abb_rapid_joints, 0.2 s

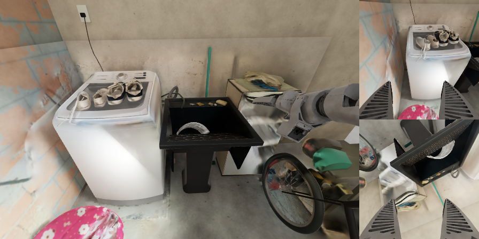R joints -78 -71 43 -148 -49 13 72, 528 -327 297, 86 -10 -50, 31 88 37, 119. L joints 113 60 -95 -93 -43 55 -57, 384 702 312, 82 -3 -58, -3 -100 0, 118. Base. Head 0 33. Camera 45 23 565, 84 -1 -54, -1 -100 -1
T_ROB_R: MoveAbsJ [-77.5,-70.5,42.7,-148.0,-48.8,12.7,72.2], vmax, fine, tool0;
T_ROB_R: g_MoveTo 118.8;
T_ROB_L: MoveAbsJ [112.6,60.4,-95.4,-92.7,-42.8,55.2,-56.6], vmax, fine, tool0;
T_ROB_L: g_MoveTo 118.5;
Set_base [0.0,0.0,0.0];
Set_head [0.0,32.9];

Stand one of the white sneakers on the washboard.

Set_base [9.4,-4.1,0.2];
